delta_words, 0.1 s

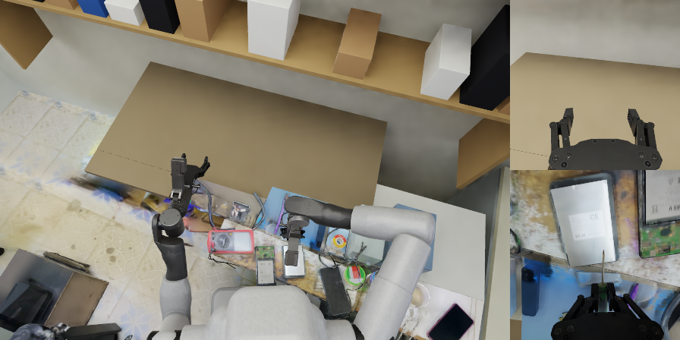R 134 1194 287, -1 100 -7, -100 0 9, 12. L -207 983 514, 13 24 96, 99 0 -14, 72. Camera 1245, 0 90 43, 100 0 0

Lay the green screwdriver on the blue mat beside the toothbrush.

R away 37 tipaway 1 cw 5 close 12
